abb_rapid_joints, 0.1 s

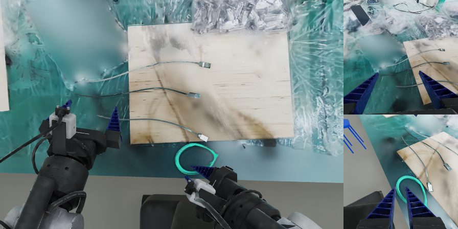R joints 9 -37 48 -125 -21 39 -106, 190 9 39, 36 68 -64, 89 -46 1, 26. L joints 26 11 -5 -134 13 45 95, 338 227 106, 81 -11 -58, -13 -99 0, 103. Camera 303 -9 856, 3 8 -100, 2 -100 -8
T_ROB_R: MoveAbsJ [8.7,-36.6,47.6,-125.0,-20.6,38.8,-106.4], vmax, fine, tool0;
T_ROB_R: g_MoveTo 26.1;
T_ROB_L: MoveAbsJ [26.5,10.9,-5.1,-133.8,12.8,45.1,94.7], vmax, fine, tool0;
T_ROB_L: g_MoveTo 103.4;

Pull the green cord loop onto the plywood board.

T_ROB_R: MoveAbsJ [9.3,-35.1,48.3,-123.6,-19.2,38.3,-106.8], vmax, fine, tool0;
T_ROB_R: g_MoveTo 25.8;
